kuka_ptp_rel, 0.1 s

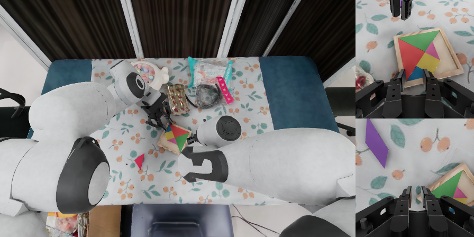R joints 0 20 15 -146 9 182 118, 495 -112 48, 25 14 -96, -37 93 4, 18. L joints -9 46 -2 -93 -36 113 95, 565 21 30, -40 -51 -76, -79 62 0, 30. Camera 226 -21 840, 41 -1 -91, -2 -100 0

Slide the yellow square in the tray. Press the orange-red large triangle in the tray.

R: PTP_REL {A1 3.92, A2 0.47, A3 -2.20, A4 1.39, A5 -0.07, A6 -0.87, A7 2.23}
